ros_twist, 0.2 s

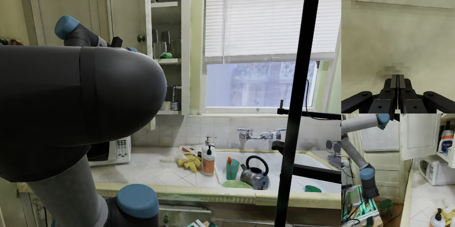R 353 -136 606, 36 -83 -41, -17 38 -91, 1. Camera -412 160 573, 81 -55 -22, -56 -83 -2

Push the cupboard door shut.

twist: {linear: {x: 0.041, y: -0.044, z: 0.000}, angular: {x: 0.00, y: 0.02, z: -0.04}}
gripper: {position: 0.000}
